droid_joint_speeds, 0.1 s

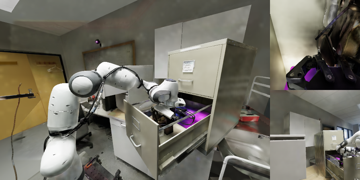R joints -24 14 -15 -104 14 126 -21, 538 -389 228, 21 1 -98, 42 90 10, 32. Camera -86 -495 639, 81 54 -24, 54 -84 -5

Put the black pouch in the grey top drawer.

[0.00, -0.01, 0.00, -0.01, 0.00, 0.01, -0.01, 1.00]
